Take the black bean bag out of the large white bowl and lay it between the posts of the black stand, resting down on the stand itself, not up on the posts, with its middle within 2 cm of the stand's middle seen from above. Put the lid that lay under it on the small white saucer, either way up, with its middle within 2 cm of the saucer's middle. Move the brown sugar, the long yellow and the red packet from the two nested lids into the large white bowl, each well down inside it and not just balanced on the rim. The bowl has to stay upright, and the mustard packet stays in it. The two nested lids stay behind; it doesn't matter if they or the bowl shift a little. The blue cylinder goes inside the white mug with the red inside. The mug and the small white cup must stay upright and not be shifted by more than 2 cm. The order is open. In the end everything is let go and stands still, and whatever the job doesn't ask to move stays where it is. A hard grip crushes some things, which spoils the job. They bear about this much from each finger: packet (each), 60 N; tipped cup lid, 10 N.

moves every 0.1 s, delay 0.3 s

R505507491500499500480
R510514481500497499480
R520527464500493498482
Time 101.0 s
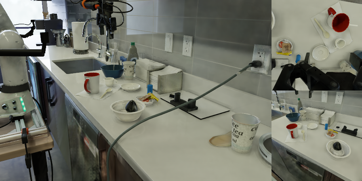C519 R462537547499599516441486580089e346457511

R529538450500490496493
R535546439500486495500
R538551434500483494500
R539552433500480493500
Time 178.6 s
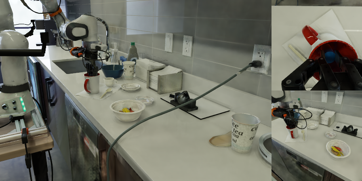C519 R438598565499600499450500587029e361456521

hold
hold
hold
R500500500500500500514
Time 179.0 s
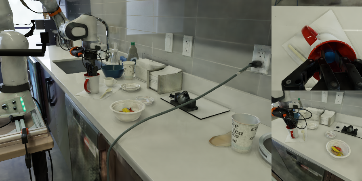C519 R437598565499600500450500587029e360456520

R500500500500500500508
R500500500500500500508
hold
hold
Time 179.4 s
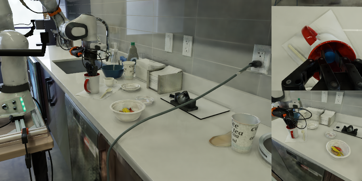C519 R437598565499600500450500587035e360456520

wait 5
R500490500
R501480500
R500468499
R500458498
R500450498
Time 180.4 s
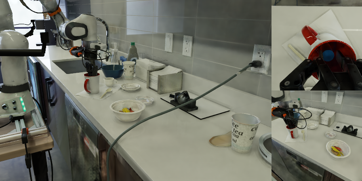C519 R438597565500600500450500587036e358456518

R501445497
R501450496
R502458494497501500500
R502473493496501500525
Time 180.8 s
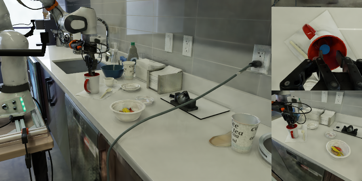C519 R437585566499600502450497587036e352456512

R502485493496501500525
R503494493495501500522
R503497493495501500512
R503498493495501500500
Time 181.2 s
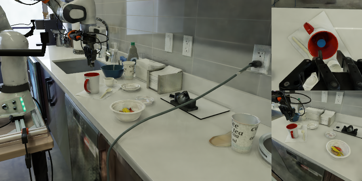C519 R437575567499600504450496586049e346457507

R504498493495501500500
R504498494496502500500
R504498497497502500500
R503499499
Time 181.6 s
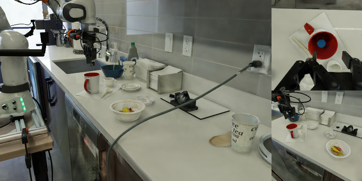C519 R437575566499600502449498586061e345458507

R502501500
R502502500
R501502500
hold
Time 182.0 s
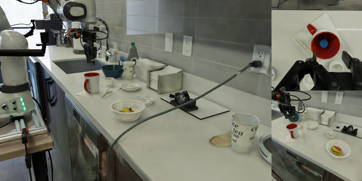C519 R437574565499600500450500587061e345457508

hold
hold
hold
hold
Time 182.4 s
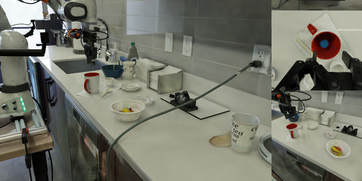C519 R438575565499600499451500587061e346457508

hold
hold
hold
hold
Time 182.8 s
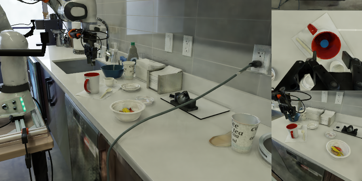C519 R438575565499600499451500587061e346457508

hold
hold
hold
hold
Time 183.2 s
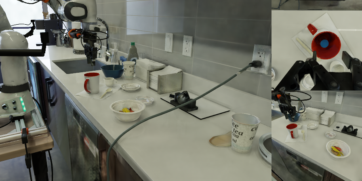C519 R438575565499600499451500587061e346457508

hold
hold
hold
hold
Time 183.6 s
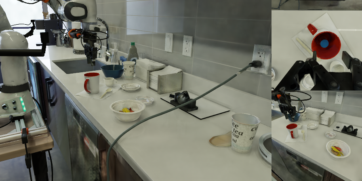C519 R438575565499600499451500587061e346457508

done
